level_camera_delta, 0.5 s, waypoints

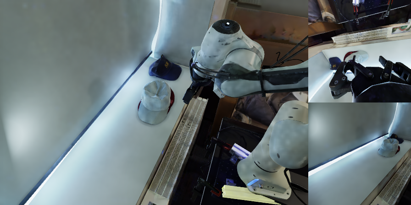R 156 592 568, -11 98 19, -58 9 -81, 87. Camera 905, 0 75 67, 100 0 0

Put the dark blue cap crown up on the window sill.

R471556699485555510500
